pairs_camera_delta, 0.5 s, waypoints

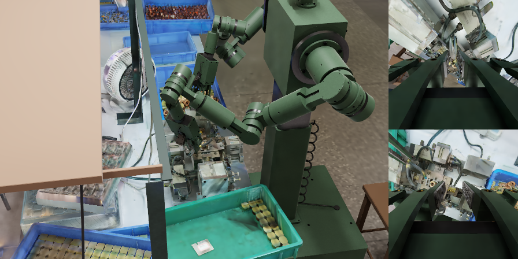R 7 -77 1919, -20 89 41, -47 -46 76, 37. L -2 66 1803, 22 49 85, -86 -31 40, 17. Camera 1346, 0 -78 -62

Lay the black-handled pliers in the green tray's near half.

R: position x=-29 y=-75 z=+114 rotation rx=-8.1 ry=+13.9 rz=+1.5 grip=+1 | L: position x=+37 y=+89 z=-104 rotation rx=+0.0 ry=-4.6 rz=-3.7 grip=-15
